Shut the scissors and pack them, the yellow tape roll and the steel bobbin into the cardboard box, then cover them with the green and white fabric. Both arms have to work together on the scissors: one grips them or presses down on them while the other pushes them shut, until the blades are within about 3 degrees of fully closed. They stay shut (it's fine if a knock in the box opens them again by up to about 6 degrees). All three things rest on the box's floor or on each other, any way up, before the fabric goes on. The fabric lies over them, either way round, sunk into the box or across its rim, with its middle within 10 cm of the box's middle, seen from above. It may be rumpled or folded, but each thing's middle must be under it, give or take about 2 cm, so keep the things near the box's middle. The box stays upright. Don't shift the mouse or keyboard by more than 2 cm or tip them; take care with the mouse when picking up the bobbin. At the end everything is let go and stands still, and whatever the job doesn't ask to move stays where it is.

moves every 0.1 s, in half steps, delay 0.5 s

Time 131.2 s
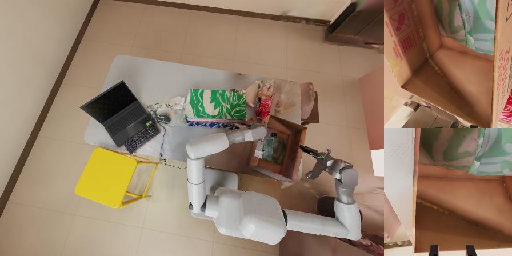C574 R677742286504584554403490523028e691715179 L625732305565575515427556539027e504678271

hold
hold
hold
hold
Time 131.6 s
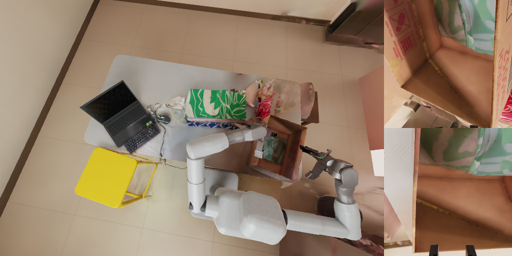C574 R677742286504584554403490523028e691715179 L625732305565575515427556539027e504678271

done
